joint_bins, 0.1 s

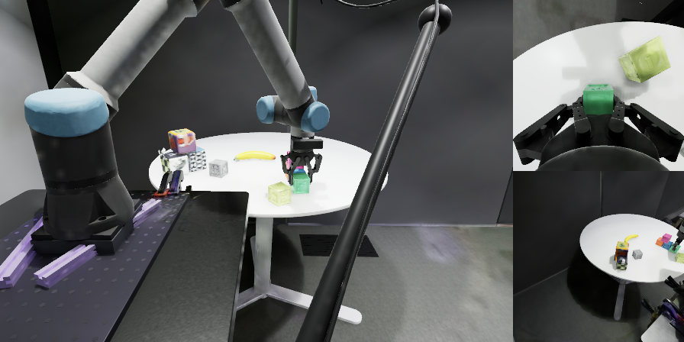R joints -238 -45 101 -146 -90 117, 444 -454 40, 0 0 -100, -10 100 0, 50. Camera -507 -319 436, 93 1 -36, 1 -100 0

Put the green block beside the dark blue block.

128 128 128 128 128 128 50
